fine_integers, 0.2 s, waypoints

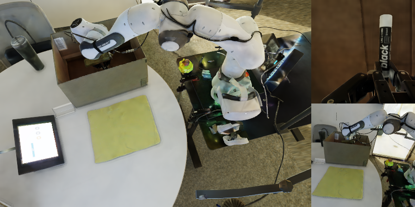R 656 -271 73, -19 7 -98, 98 6 -19, 17. Camera 508 537 1062, -9 -45 -89, -98 20 0
65559,-27069,7256,-20323,-21442,1241,1690

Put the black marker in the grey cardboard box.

66260,-25859,4251,-20558,-21318,1182,0
